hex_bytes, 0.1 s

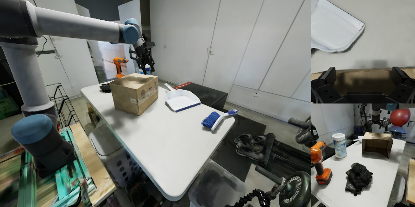R -40 205 719, 35 90 -25, -50 -4 -86, 85. Camera 447, -1 53 85, 100 2 0

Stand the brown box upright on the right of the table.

65072D7287E78C980B000
